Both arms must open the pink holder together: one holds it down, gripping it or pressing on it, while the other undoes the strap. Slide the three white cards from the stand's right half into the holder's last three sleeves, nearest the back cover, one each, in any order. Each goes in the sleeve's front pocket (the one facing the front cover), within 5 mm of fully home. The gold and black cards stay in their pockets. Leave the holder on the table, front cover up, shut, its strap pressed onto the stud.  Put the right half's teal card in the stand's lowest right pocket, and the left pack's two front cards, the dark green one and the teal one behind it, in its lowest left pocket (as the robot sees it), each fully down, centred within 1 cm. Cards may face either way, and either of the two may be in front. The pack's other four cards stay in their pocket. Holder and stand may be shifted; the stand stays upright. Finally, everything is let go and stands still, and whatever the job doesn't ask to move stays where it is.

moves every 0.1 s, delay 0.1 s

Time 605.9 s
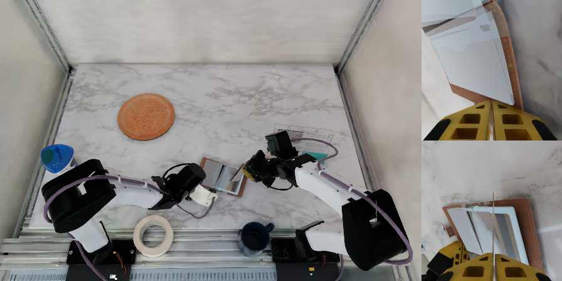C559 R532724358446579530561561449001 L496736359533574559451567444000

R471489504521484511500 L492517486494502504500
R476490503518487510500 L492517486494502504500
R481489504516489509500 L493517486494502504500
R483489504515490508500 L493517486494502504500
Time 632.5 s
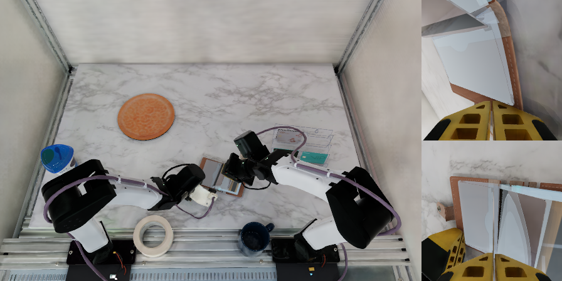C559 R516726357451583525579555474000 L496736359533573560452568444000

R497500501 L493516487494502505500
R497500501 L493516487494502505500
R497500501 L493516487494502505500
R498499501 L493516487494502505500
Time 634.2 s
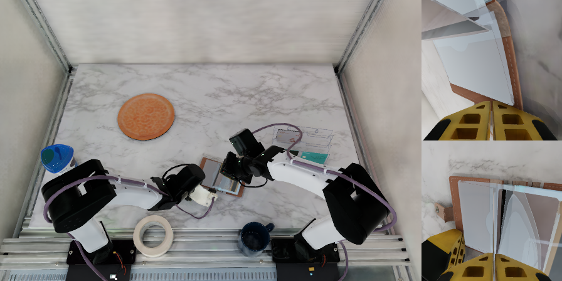C559 R515726357455586523582550473000 L496736359533573560452568444000

R499498500498500494500 L493516487494502505500
R499497500498501494500 L493516487494502505500
R500498500498501494500 L493516487494502505500
R500498500498501494500 L493516487494502505500
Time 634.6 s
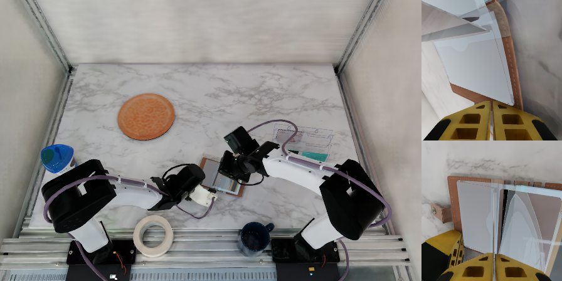C559 R514726357460589521585544473000 L496736359533573560452568444000

R500498500498501494500 L493516487494502505500
R500498500498501494500 L493516487494502505500
R500498501498501494500 L493516487494502505500
R500497501498501494500 L493516487494502505500
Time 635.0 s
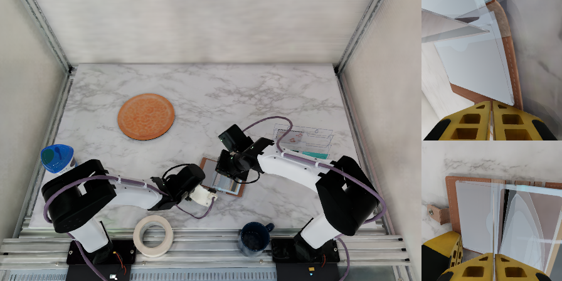C559 R514725357466592520588539472000 L496736359533573560452568444000

R500497501498501494500 L493516487494502505500
R500497501498501494500 L493516487494502505500
R501497501499501496500 L493516487494502505500
R502498501 L493516487494502505500
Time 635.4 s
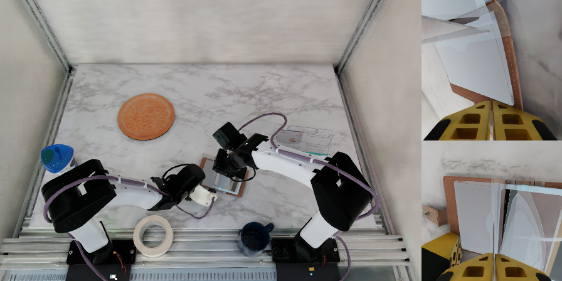C559 R513725358471594518590533472000 L496736359533573560452568444000

R503498501 L493516487494502505500
R503498500 L493516487494502505500
R504498500 L493516487494502505500
R504498500 L493516487494502505500
R505498500 L493516487494502505500
R505498500 L493516487494502505500
R506498500 L493516487494502505500
R506498499 L493516487494502505500
R507498499 L493516487494502505500
R507498499 L493516487494502505500
R507498499 L493516487494502505500
R507498499 L493516487494502505500
R507498499 L493516487494502505500
R507498499 L493516487494502505500
R507498498 L493516487494502505500
R505499498 L493516487494502505500
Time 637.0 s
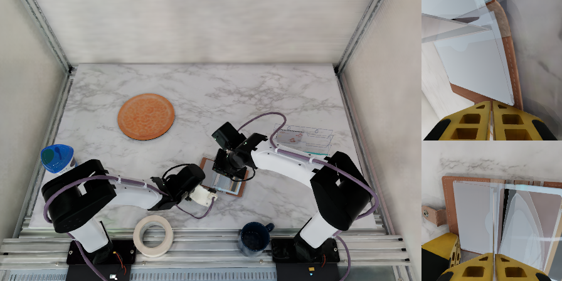C559 R513725357472594518590532472000 L496736359533573560452568444000

R503499500 L493516487494502505500
R502499500 L493516487494502505500
R502500500 L493516487494502505500
R502500500 L493516487494502505500
R502500500 L493516487494502505500
R502500500 L493516487494502505500
L493516487494502505500
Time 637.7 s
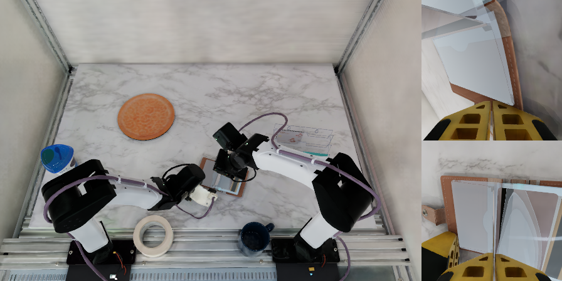C559 R514725357472594518590532471000 L496736359533573560452568444000

L493516487494502505500
L493516487494502505500
L493516487494502505500
L493516487494502505500
R502500500 L493516487494502505500
R502500499 L493516487494502505500
R503500499 L493516487494502505500
R503501499 L493516487494502505500
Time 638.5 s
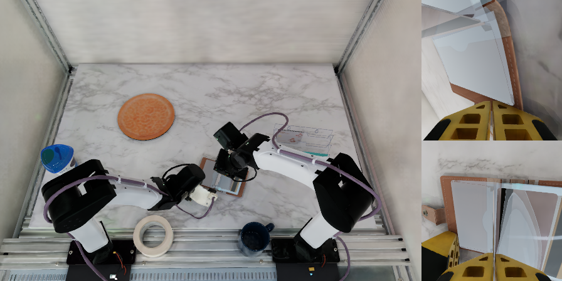C559 R514724357472594518590532471000 L496736359533573560452568444000

R503501499 L493516487494502505500
R502502499 L493516487494502505500
R502502499 L493516487494502505500
L493516487494502505500
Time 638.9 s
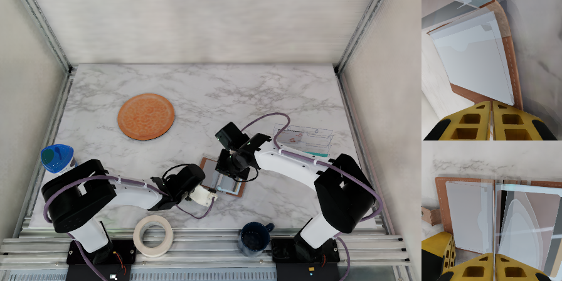C559 R516725357473595517590531470000 L496736359533573560452568444000

R494498502 L493516487494502505500
R494498502 L493516487494502505500
R494498502 L493516487494502505500
R495498502 L493516487494502505500
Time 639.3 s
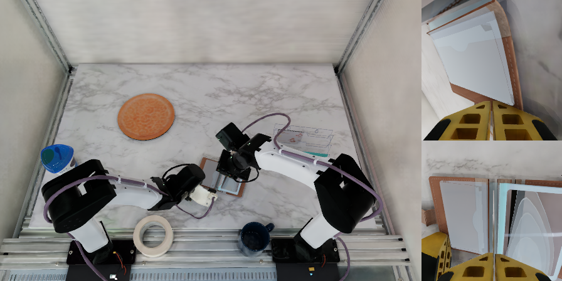C559 R517725356474595517591530470000 L496736359533573560452568444000

R495498502 L493516487494502505500
R495498502 L493516487494502505500
R495498502 L493516487494502505500
R496498502 L493516487494502505500
R497499501 L493516487494502505500
R497499501 L493516487494502505500
R497499501 L493516487494502505500
R497499501 L493516487494502505500
R497499501 L493516487494502505500
R497499501 L493516487494502505500
R498499501 L493516487494502505500
R498499501 L493516487494502505500
R497499501 L493516487494502505500
R498499501 L493516487494502505500
R498499501 L493516487494502505500
R498499501 L493516487494502505500
L493516487494502505500
